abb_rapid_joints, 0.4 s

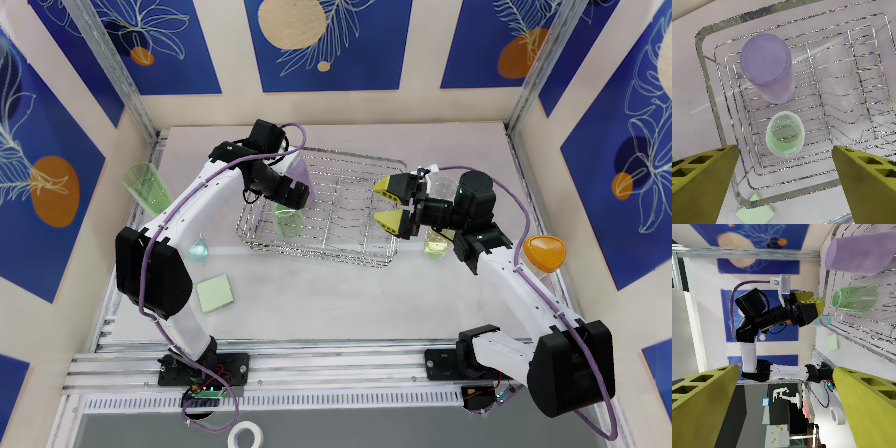R joints 14 61 39 14 -60 83, 259 -92 289, 28 96 -7, -1 -7 -100, 93. L joints -26 98 90 -57 1 2, 370 124 184, 38 -19 -91, -44 -90 0, 92. Camera -191 -7 950, 52 0 -85, -2 -100 -1
T_ROB_R: MoveAbsJ [13.9,61.5,39.5,14.1,-59.8,83.2], vmax, fine, tool0;
T_ROB_R: g_MoveTo 92.5;
T_ROB_L: MoveAbsJ [-25.6,98.0,90.3,-56.7,0.6,1.6], vmax, fine, tool0;
T_ROB_L: g_MoveTo 91.8;

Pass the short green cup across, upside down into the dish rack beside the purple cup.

Stop;
